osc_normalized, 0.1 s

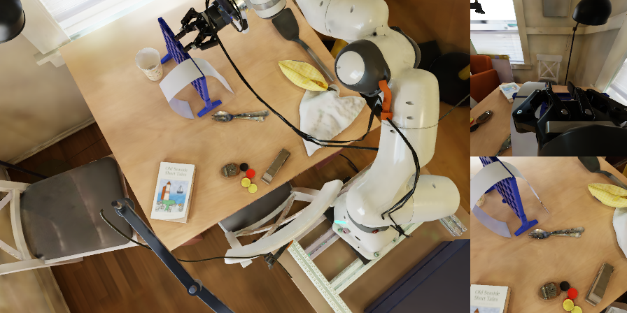R 725 149 275, 3 98 -18, 100 -3 2, 45. Camera 161 366 1236, 19 -13 -97, -60 -80 -1

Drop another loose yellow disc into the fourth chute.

[-0.071, 0.012, 0.037, -0.058, -0.006, 0.012, 0.00]
